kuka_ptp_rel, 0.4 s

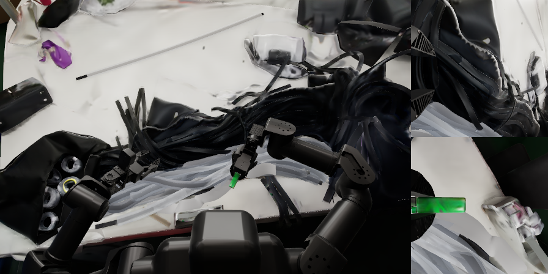R joints -89 -48 97 -105 -14 -8 82, 351 -112 139, -34 18 -92, 48 88 0, 22. L joints 21 63 23 -137 60 48 -14, 425 241 180, 62 -55 -57, -66 -75 0, 46. Camera 43 50 1207, 42 -3 -91, -4 -100 1

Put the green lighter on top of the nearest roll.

R: PTP_REL {A1 -0.62, A2 6.61, A3 -1.85, A4 2.36, A5 -4.21, A6 13.54, A7 -3.03}
R: GRIP(11.3)
L: PTP_REL {A1 -2.45, A2 1.67, A3 -2.69, A4 -0.39, A5 1.48, A6 0.31, A7 0.82}
L: GRIP(45.2)
